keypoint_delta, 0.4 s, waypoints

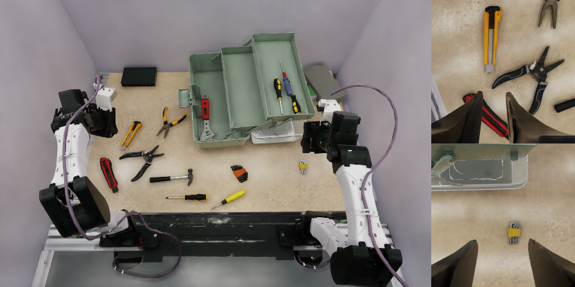R 326 764 433, -5 68 73, 100 1 6, 56. L -366 788 495, 16 77 61, 97 0 -26, 28. Camera 972, 0 88 48, 100 0 0

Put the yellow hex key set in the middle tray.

R526618494508509498517507489 L500500500505500499496500501
